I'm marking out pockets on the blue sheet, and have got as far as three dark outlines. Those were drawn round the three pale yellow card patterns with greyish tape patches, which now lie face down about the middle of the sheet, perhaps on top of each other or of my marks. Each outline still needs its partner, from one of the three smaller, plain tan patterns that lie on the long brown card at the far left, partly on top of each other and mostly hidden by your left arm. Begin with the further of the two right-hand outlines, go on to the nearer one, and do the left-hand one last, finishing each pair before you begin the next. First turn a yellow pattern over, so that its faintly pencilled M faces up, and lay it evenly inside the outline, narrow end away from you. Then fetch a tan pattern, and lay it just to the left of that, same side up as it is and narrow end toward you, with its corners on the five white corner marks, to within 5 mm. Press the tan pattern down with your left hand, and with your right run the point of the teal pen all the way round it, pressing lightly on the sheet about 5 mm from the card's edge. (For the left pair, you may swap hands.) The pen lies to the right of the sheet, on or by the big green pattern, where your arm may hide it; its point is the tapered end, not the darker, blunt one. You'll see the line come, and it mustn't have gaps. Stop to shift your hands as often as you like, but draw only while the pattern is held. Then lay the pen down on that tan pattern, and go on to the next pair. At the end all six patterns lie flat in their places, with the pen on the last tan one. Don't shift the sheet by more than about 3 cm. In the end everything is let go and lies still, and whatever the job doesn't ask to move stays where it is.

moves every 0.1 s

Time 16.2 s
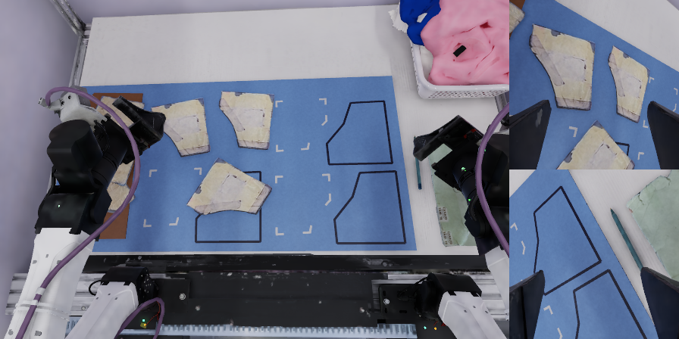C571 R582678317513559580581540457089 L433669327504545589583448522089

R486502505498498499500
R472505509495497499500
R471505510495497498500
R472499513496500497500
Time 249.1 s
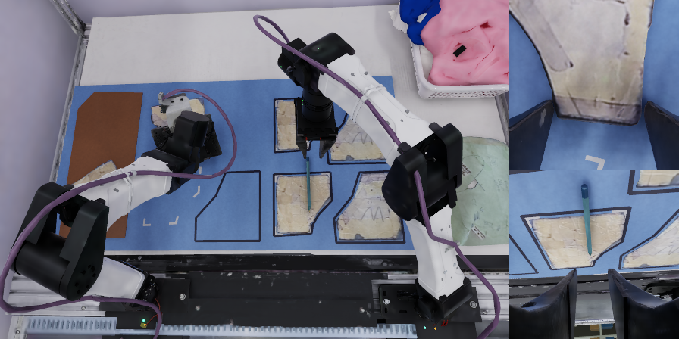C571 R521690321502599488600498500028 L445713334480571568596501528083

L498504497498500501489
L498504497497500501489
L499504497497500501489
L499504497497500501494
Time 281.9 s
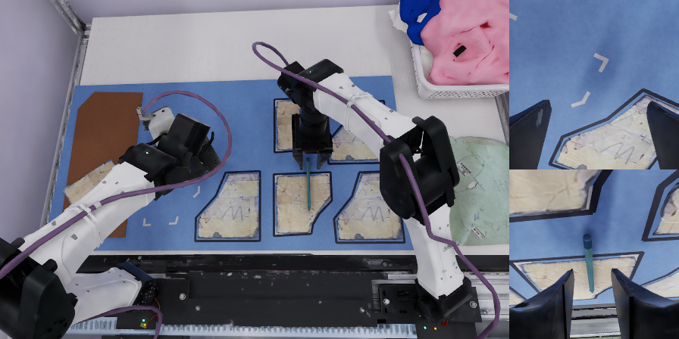C571 R520707320502599487600498500034 L449698311480586546587493550088

L446498486499471504500
L446499485499471504500
L447499485499471504500
L447499484498472504500
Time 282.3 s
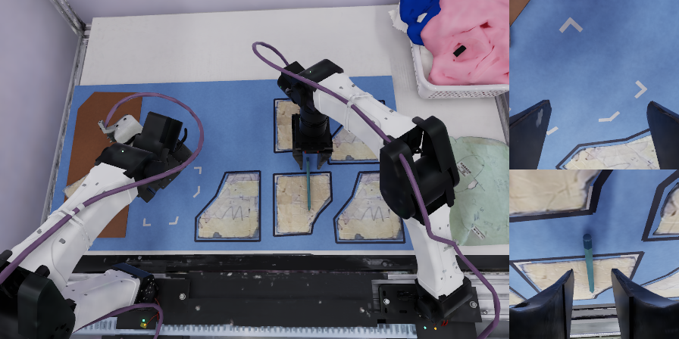C571 R520707320502599487600498501034 L436698309468587538569494573088

L448499484498472504500
L449499484498472505500
L450500483498472505500
L450500483498472505500
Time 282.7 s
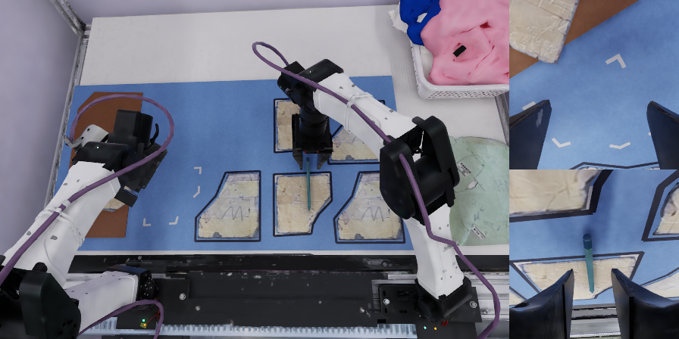C571 R520707320502599487600498501034 L423698307458587526545495589088

L450500483497472504500
L450501483497473504500
L452502484496473504500
L453502486496473504500
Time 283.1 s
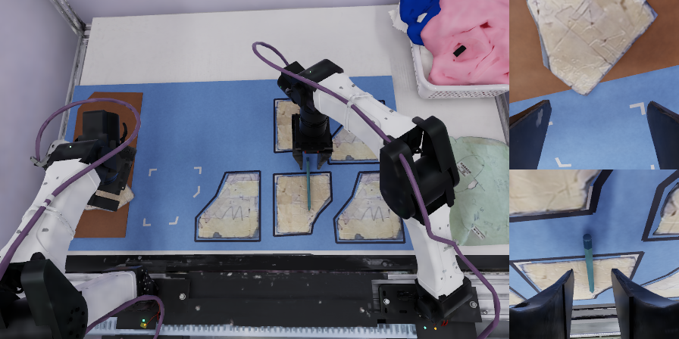C571 R520707320502599487600498501034 L410699304452587511517497598088

L454501488496473504500
L453499490498473504500
L453498491498473505500
L453500490498473505500
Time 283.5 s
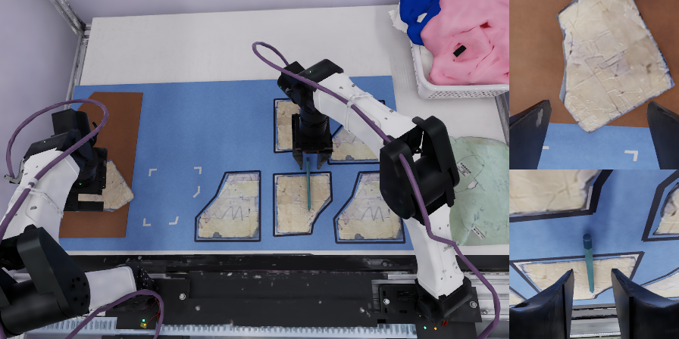C571 R520707320502599487600498501034 L398701302451587496489499599088

L454501490497473504500
L457504490497475504500
L462504491497478504500
L469503491497482504500
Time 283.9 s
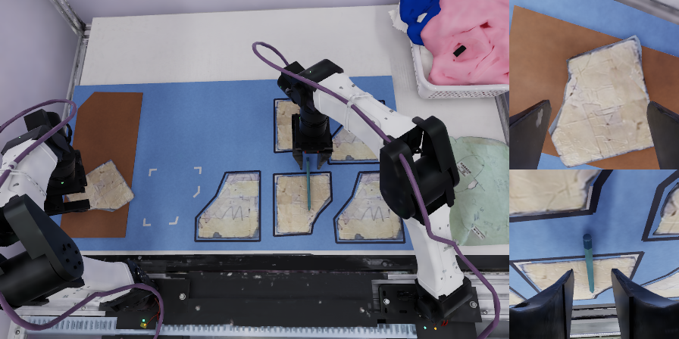C571 R520707320502599487600498501034 L386705302453587482464500593088

L478500493498488504500
L483500494498491504500
L486502496498493504500
L486503496498494504500
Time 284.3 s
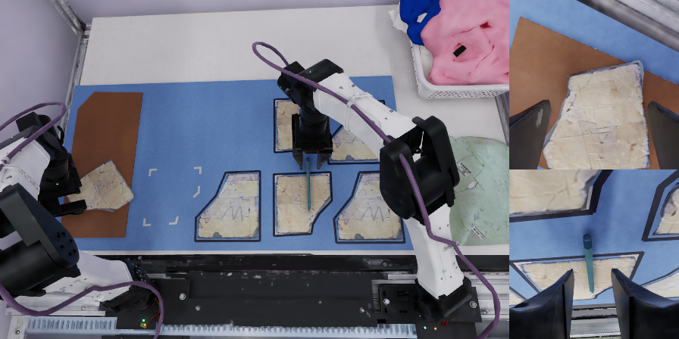C571 R520707320502599487600498501034 L383707301455586477456501590088

L486503497498494504500
L487501497498495504500
L487501497498495504500
L488501498498495504500
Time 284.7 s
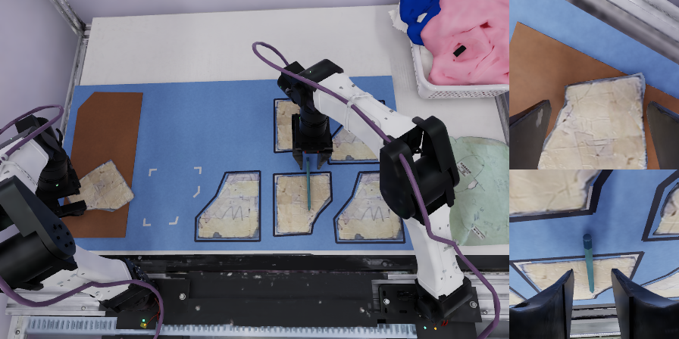C571 R520707320502599487600498501034 L381710301457586474451501587088

L488500498498496504500
L489498498498497504500
L491496498498498504500
L492494498498499504500
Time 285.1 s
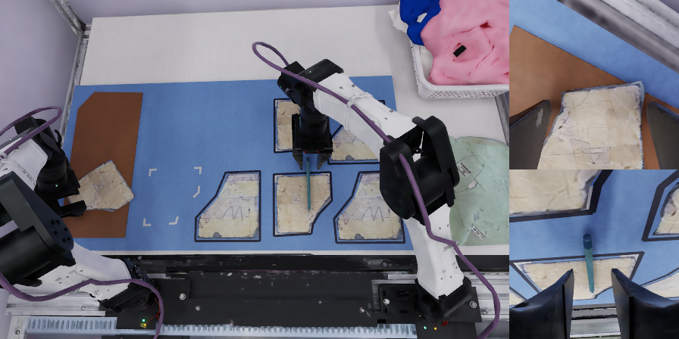C571 R520707320502599487600498501034 L380711301457586474449501586088

L493494498498499504500
L493494498498499504500
L493494498498499504500
L494495498498499503500
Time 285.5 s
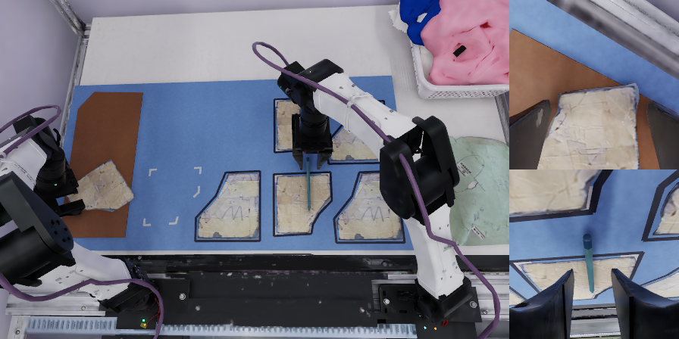C571 R520707320502599487600498501034 L379710301455585474449500586088

L497497497
L499499497
L501500496
L502500497
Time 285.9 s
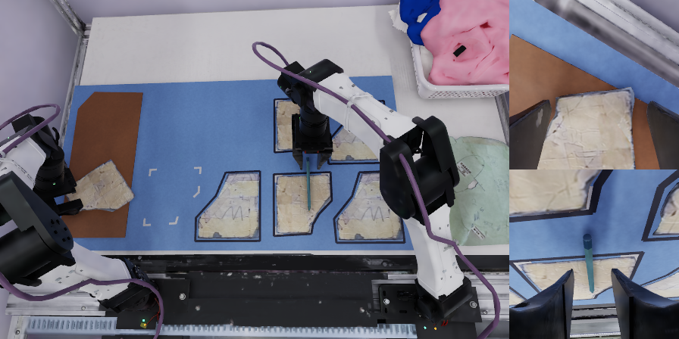C571 R520707320502599487600498501034 L378709301454584473448499586088

L502500497
L502500498
hold
hold
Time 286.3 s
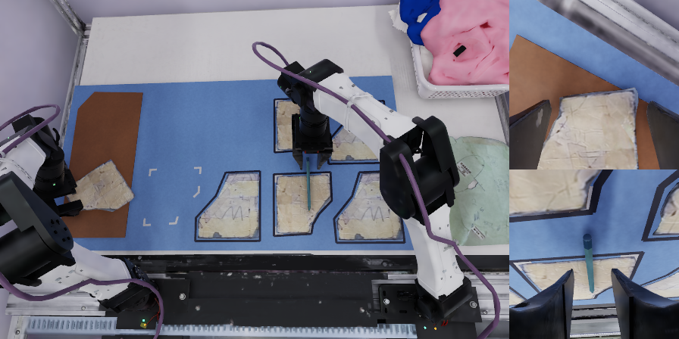C571 R520707320502599487600498501034 L378709300454584472448501586088

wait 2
L501504501
L501507500
L501509500500500499500
L502511500
L502514500499500498500
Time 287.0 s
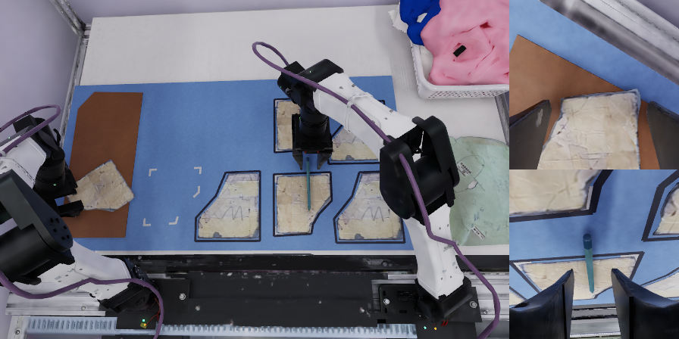C571 R520707320502599487600498501034 L378710300455584471448502586088

L502514499
L503512499
L502509500
L503508499
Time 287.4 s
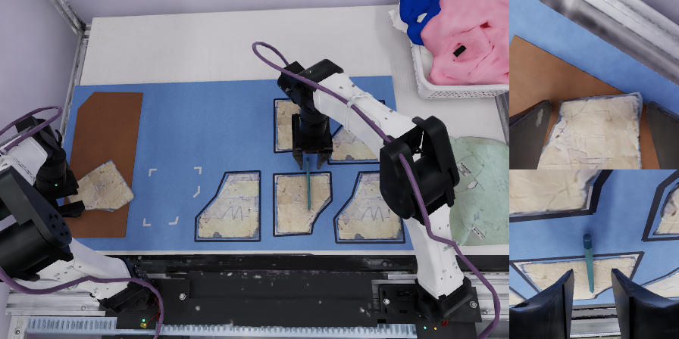C571 R520707320502599487600498501034 L378712300455584470448503586088

L503507499
L503507499
L503507499
L503507500
L503507499
L503507499501501499494
L503507499501501499494
L503507499500500499489
L504506497499500498489
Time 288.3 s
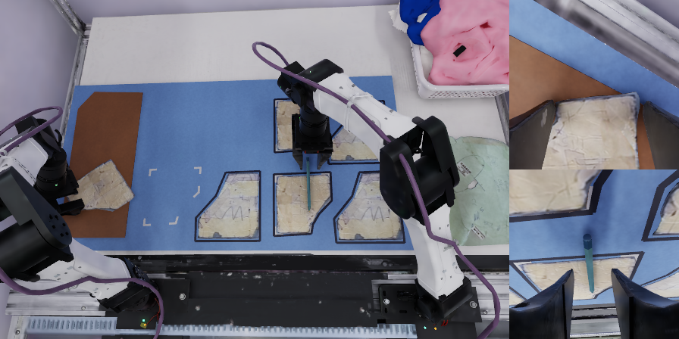C571 R520707320502599487600498501034 L378712301454584471448501586080

L504506497499500498489
L504506496499501498489
L504506496499501498494
L504506496499501498494
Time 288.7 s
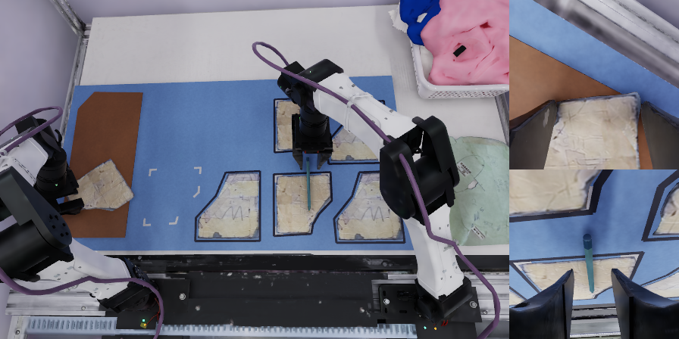C571 R520707320502599487600498501034 L378712301454584471448501586078

L504506496499500498494
L504506496499500498504
L504506496
L504506496
L504506496
L504506496
L504506496
L505506496
L499496499501500502500
L494485501504500506500
L493478501503500506500
L493472500503500507500
L493474500502500506500
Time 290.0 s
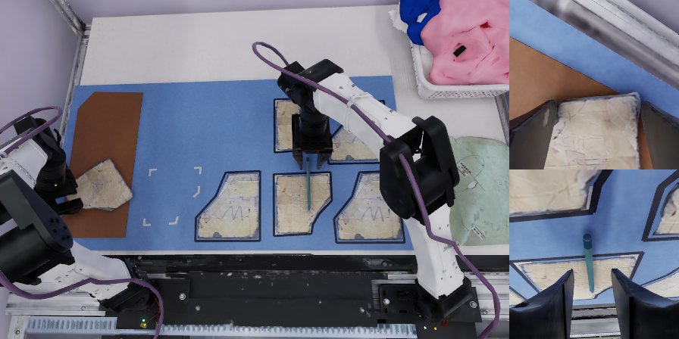C571 R520707320502599487600498501034 L377711301452584473448499586078

L493477501502500505500
L494480502502500504500
L494482502502500504500
L494482503502500504500
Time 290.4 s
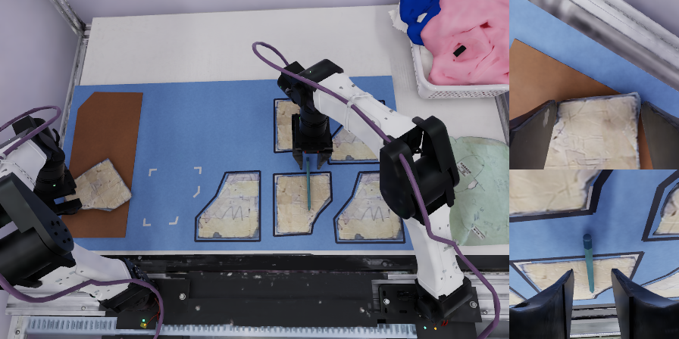C571 R520707320502599487600498501034 L377710300452583472448498585078

L494482503502500504500
L506478509502500503500
L519478513
L534487517501501499500
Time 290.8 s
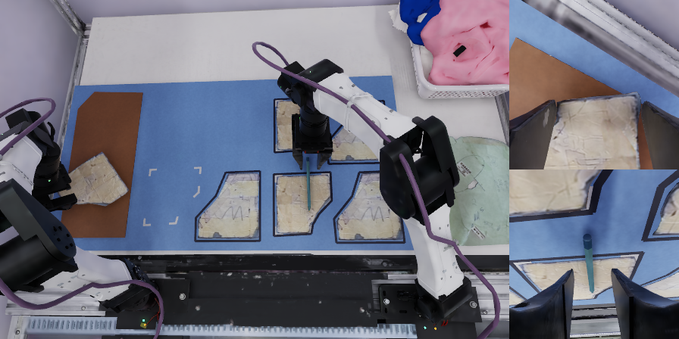C571 R520707320502599487600498501034 L377704303449582474448494585078

L545497518
L544503515500500497500
L533504510501498497500
L525510507501497497500
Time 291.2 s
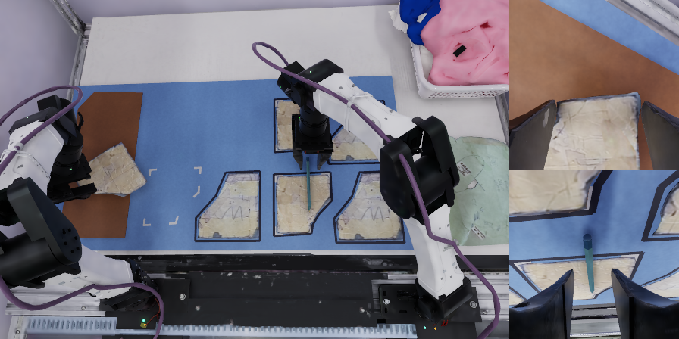C571 R520707320502599487600498501034 L388702308449583477450493586078

L521517506500497497500
L520521506499498496500
L521524505498499496500
L519524503498500495500
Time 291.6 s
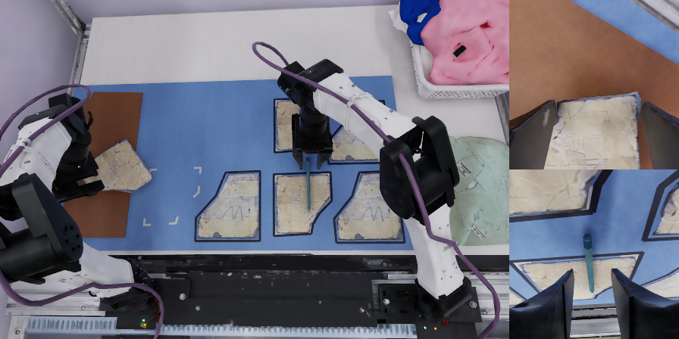C571 R520707320502599487600498501034 L391704310448583477448491585078

L516523500497500495500
L514524497496500495500
L513525496495500495500
L513526495494500494500
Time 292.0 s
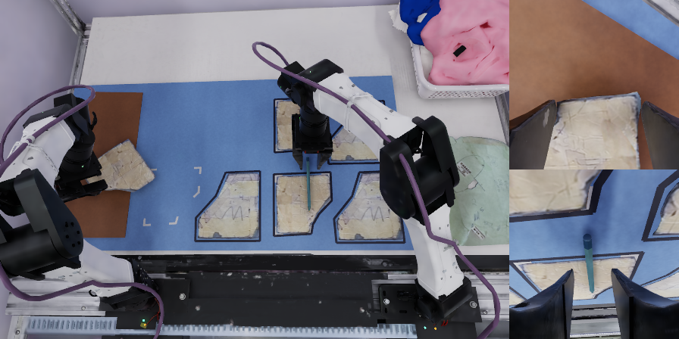C571 R520707320502599487600498501034 L392705311449583476447492585078

L513525495494501494500
L513524495494501494500
L513522495495501495500
L513520496495501495500
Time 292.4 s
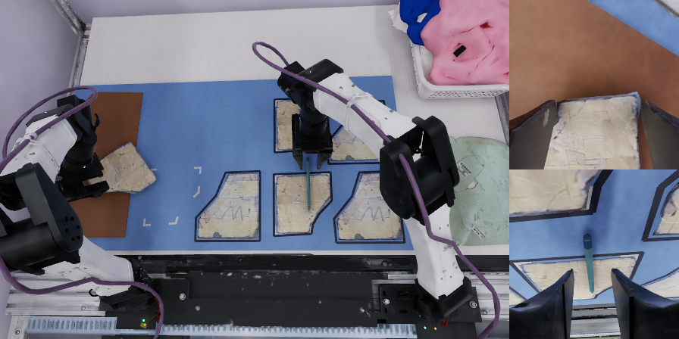C571 R520707320502599487600498501034 L392707310450582474447495585078

L512518496496501495500
L512518496496501495500
L512517496497501495500
L512517496497501495500
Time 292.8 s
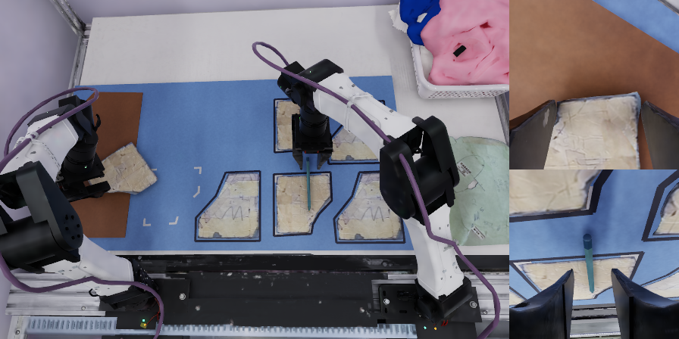C571 R520707320502599487600498501034 L393709310450583473448496585078

L511515497497501496500
L508510498498500497500
L504504500
hold
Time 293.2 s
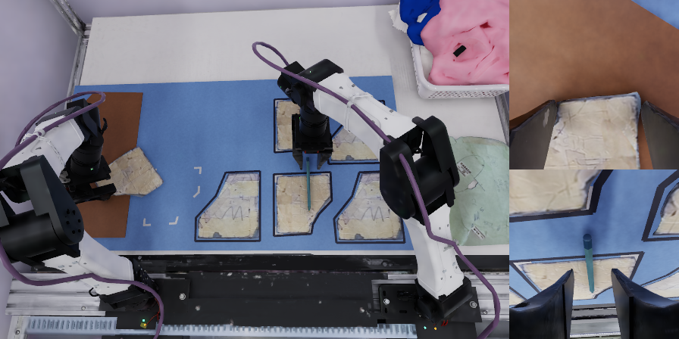C571 R520707320502599487600498501034 L395712309453584472448500585078

hold
hold
hold
L499499499500500500514
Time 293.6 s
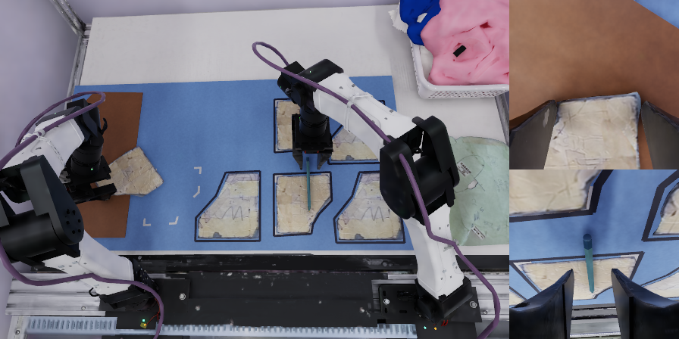C571 R520707320502599487600498501034 L395712309453584472448500585078

hold
L499499499500500500496
L499499500500500500490
L500499500500500500492
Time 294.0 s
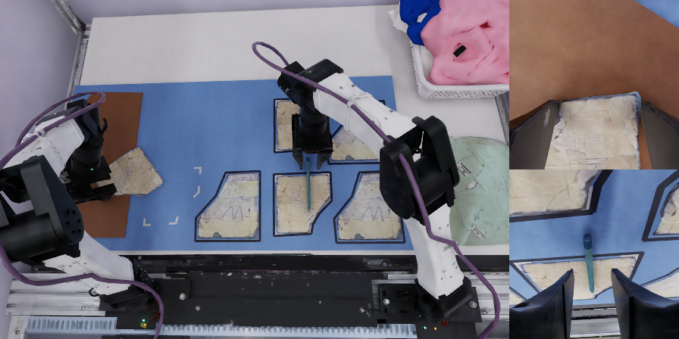C571 R520707320502599487600498501034 L395712309453584471448500585077

hold
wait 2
L499499500500500500506
L500499500500501500506
hold
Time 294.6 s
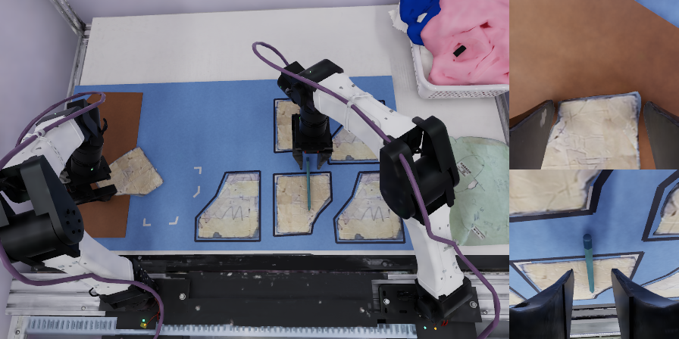C571 R520707320502599487600498501034 L395712309453584471448500585082

hold
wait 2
L499499501500500500506
L500499501500500500506
L500499501500500500505
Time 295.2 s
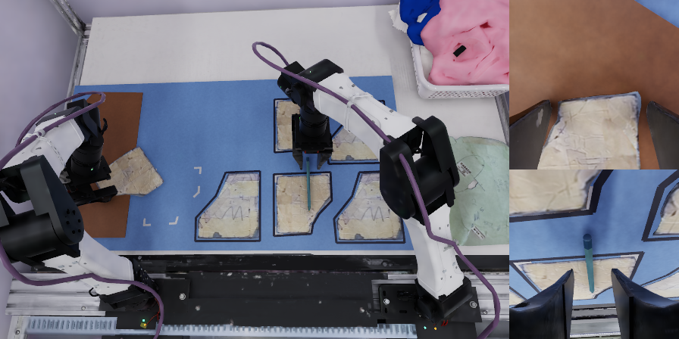C571 R520707320502599487600498501034 L395712309453584471448500585088

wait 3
L499491503503500501500
L498483506507500502500
L497472508511500504500
L497464510514500505500
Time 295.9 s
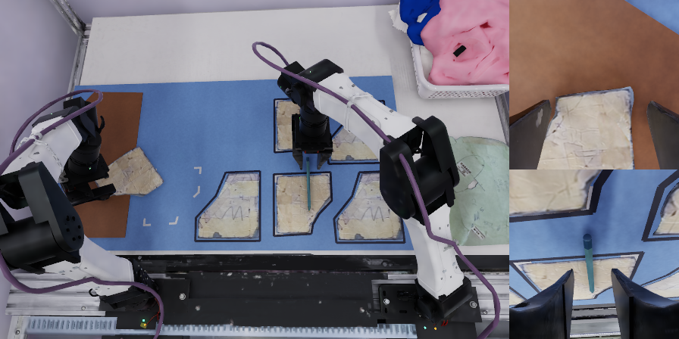C571 R520707320502599487600498501034 L395708311452584476448494585088

L498466507508506499500
L499473503499513494500
L500483501492519489500
L500488500489522487500
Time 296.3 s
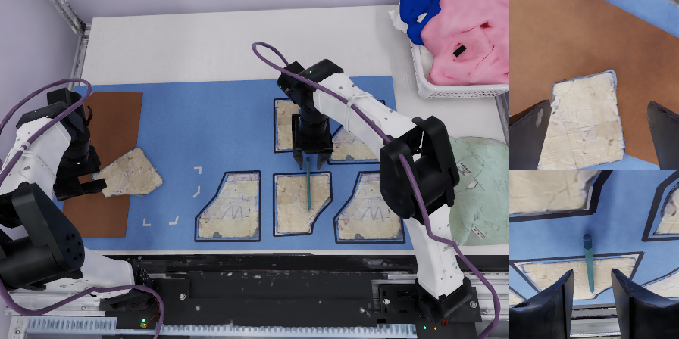C571 R520707320502599487600498501034 L394699312453587484457493590088

L501494497488523486500
L503498496487525485500
L503501497487526484500
L503501498488526484500
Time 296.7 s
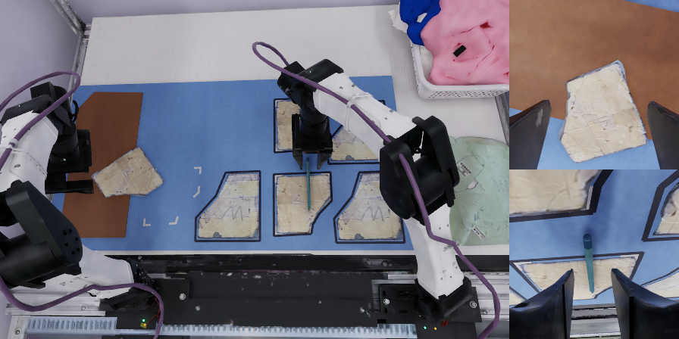C571 R520707320502599487600498501034 L394696311461591485479507597088

L502501499489526484500
L502501499490527484500
L502501499491527484500
L502501499492527484500
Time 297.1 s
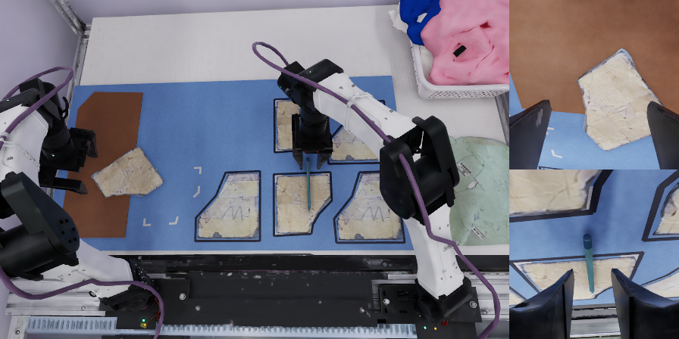C571 R520707320502599487600498501034 L394695309470594485505517598088

L502501499494527484500
L502501500495528485500
L501502500496528485500
L501502501497528485500
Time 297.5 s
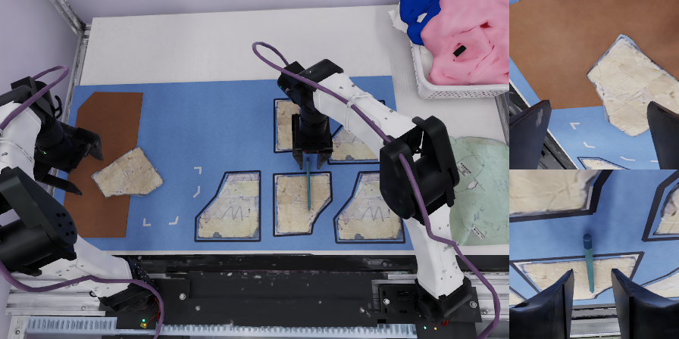C571 R520707320502599487600498501034 L393694308479597487532520593088

L500502502498528485500
L500502502498528485500
L501502502500528485500
L501502503501529485500
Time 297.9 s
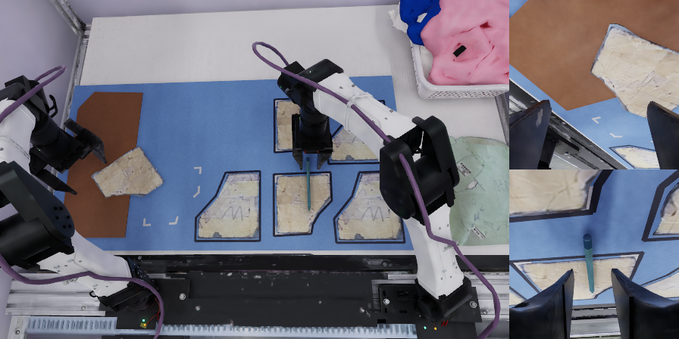C571 R520707320502599487600498501034 L392694308488599489557516580088

L501502502502529486500
L500502503503529486500
L500503504504528486500
L500503504504528486500
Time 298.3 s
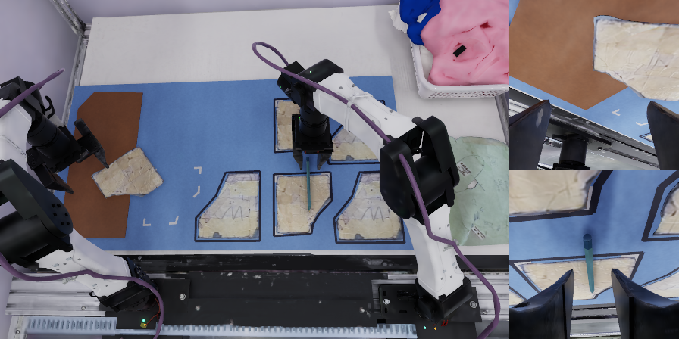C571 R520707320502599487600498501034 L391694307497600493578507562088

L500503504505528487500
L500503504507528487500
L500503504508528487500
L500503504509528487500
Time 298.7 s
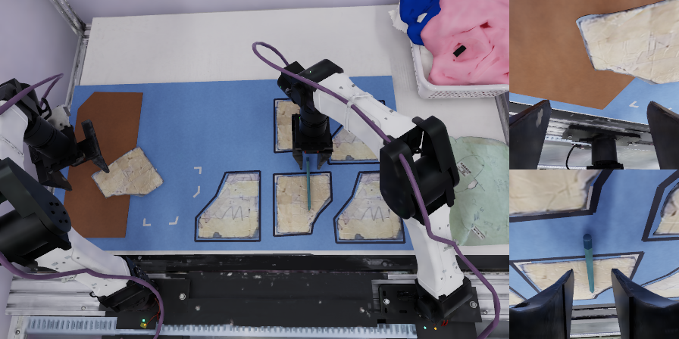C571 R520707320502599487600498501034 L389695308506600497592496540088

L501504504509528487500
L502504505510529488500
L502505504511528488500
L502506504512528488500
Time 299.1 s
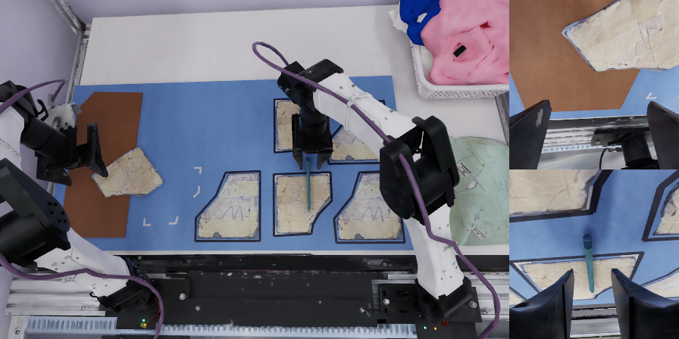C571 R520707320502599487600498501034 L388696309514599502598486513088

L503506503512528488500
L504507502513528488500
L505508502514528489500
L505508502515527489500
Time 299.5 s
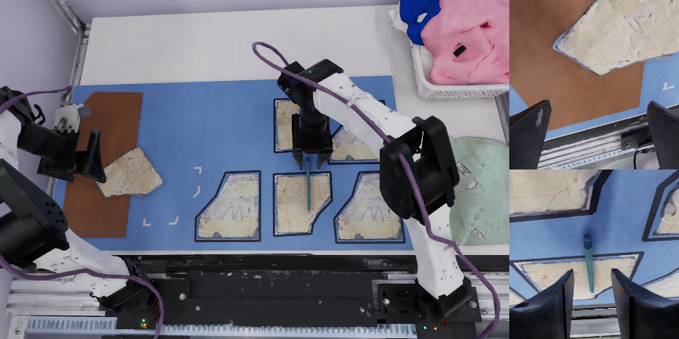C571 R520707320502599487600498501034 L387698310523597506596478486088

L505506503517527490500
L504504505519526491500
L503504507521526492500
L503502508523526493500
